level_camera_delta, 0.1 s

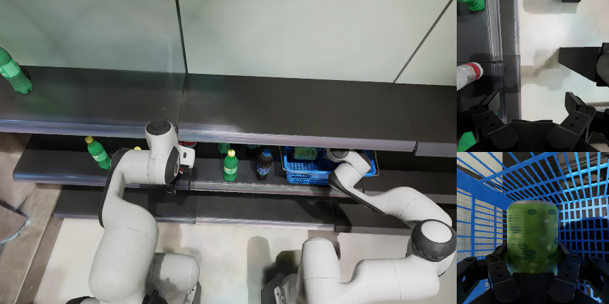R 558 1168 738, 33 82 47, -6 51 -86, 60. L -182 947 469, 0 100 -1, -4 -1 -100, 85. Camera 1250, 2 84 54, 100 -2 0

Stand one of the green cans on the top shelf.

R501495500505500500460
